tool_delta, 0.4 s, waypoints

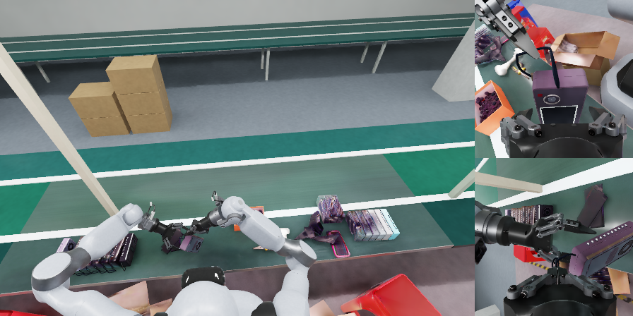R -260 999 503, -77 64 -7, 64 77 4, 2. L -275 1101 521, 76 64 -13, -46 38 -80, 90. Camera 1282, -2 71 71, 100 2 0

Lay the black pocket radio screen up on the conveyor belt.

R500500500500500500498 L501500514500500500500
